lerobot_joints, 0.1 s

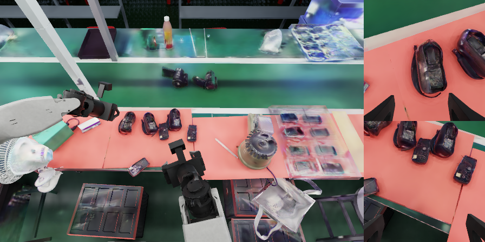R joints 23 -19 4 125 -2 -51 14, 446 -190 172, 70 26 -67, 39 -92 6, 83. L joints 57 40 -82 -91 102 37 -42, 650 99 151, 45 -17 -88, -29 -96 3, 55. Camera 229 -206 766, 53 2 -85, 3 -100 0
{"right_j1.pos": 22.9, "right_j2.pos": -18.6, "right_j3.pos": 3.7, "right_j4.pos": 125.3, "right_j5.pos": -2.5, "right_j6.pos": -50.7, "right_j7.pos": 14.2, "right_grip.pos": 92, "left_j1.pos": 56.5, "left_j2.pos": 40.1, "left_j3.pos": -81.7, "left_j4.pos": -90.5, "left_j5.pos": 102.3, "left_j6.pos": 36.6, "left_j7.pos": -41.7, "left_grip.pos": 61}

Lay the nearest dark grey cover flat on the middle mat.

{"right_j1.pos": 15.7, "right_j2.pos": -31.8, "right_j3.pos": 12.1, "right_j4.pos": 123.2, "right_j5.pos": -16.6, "right_j6.pos": -55.0, "right_j7.pos": 8.2, "right_grip.pos": 91, "left_j1.pos": 59.4, "left_j2.pos": 44.9, "left_j3.pos": -85.2, "left_j4.pos": -93.9, "left_j5.pos": 98.8, "left_j6.pos": 36.9, "left_j7.pos": -35.1, "left_grip.pos": 53}
